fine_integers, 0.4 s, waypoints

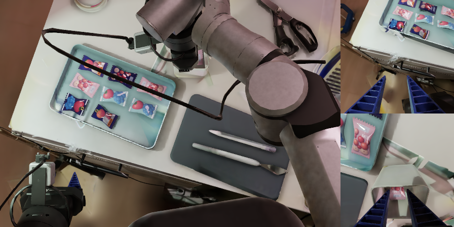R 473 -95 57, -1 -6 -100, 99 -11 -1, 36. L 240 220 74, 63 -11 -77, -17 -99 0, 43. Camera 163 -2 1009, 18 -3 -98, -16 -99 0
47254,-9472,5736,23132,20772,-736,3612,24018,21960,7363,28887,-2478,10464,4259

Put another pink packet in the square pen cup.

47206,-7055,12374,23767,20552,484,4306,24002,21968,7401,28900,-2481,10468,4178
